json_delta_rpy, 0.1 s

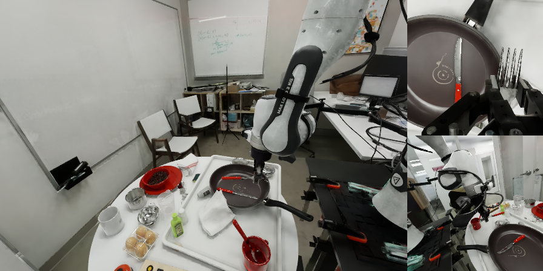R 407 -85 206, 8 -2 -100, 1 100 -2, 24. Camera 418 462 681, 30 -84 -45, -95 -30 -9

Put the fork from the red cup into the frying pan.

{"arm": {"position": {"x": 5.9, "y": -11.7, "z": -21.3}, "rotation": {"roll": 0.2, "pitch": -1.3, "yaw": -0.8}, "grip": 0.00}}
